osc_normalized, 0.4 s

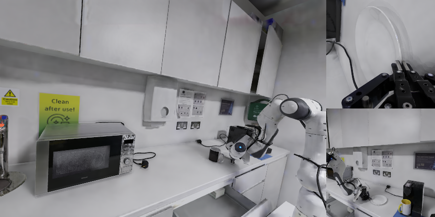R 524 -184 20, 50 -66 -56, -33 45 -83, 4. Camera -119 965 501, 86 -50 -10, -49 -86 12

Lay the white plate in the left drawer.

[0.001, 0.001, 0.124, 0.000, 0.000, 0.000, 1.00]
